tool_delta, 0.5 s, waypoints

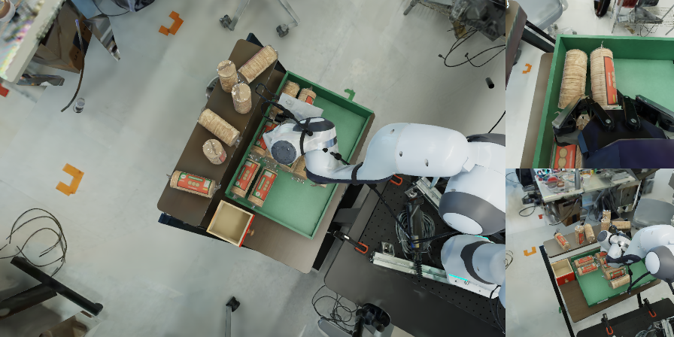R 161 1180 327, 23 83 51, 92 -1 -40, 55. Camera 1225, 0 99 12, 100 0 0

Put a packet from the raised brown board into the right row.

R505503493500500501515
